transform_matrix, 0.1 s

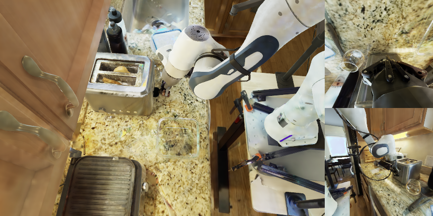R 535 -60 86, 30 -1 -95, 2 100 0, 0. Camera 494 400 828, 4 -46 -89, -100 -9 0
matrix: -0.954 0.017 0.299 0.535 0.015 1.000 -0.008 -0.060 -0.299 -0.003 -0.954 0.086; gripper: 0.000

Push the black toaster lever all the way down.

matrix: -0.951 0.012 0.308 0.526 0.012 1.000 0.000 -0.058 -0.308 0.003 -0.951 0.118
